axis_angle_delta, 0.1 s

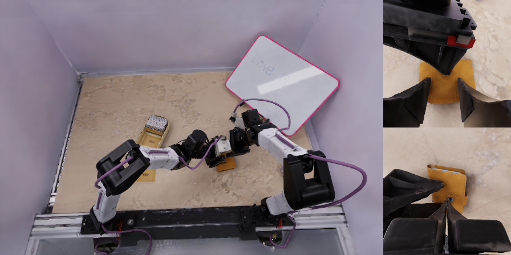R 252 -184 44, 18 45 -87, 13 -89 -43, 0. L 248 -161 39, 10 -90 -43, -99 -10 -3, 50. Camera -86 -27 938, 47 0 -88, -4 -100 -2

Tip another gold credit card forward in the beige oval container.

right position: 0.3 -0.3 2.5; rotation: -0.50 -0.86 0.08 1.4
left position: -0.6 0.9 -2.0; rotation: 0.88 0.47 -0.03 3.9; gripper: 5.0
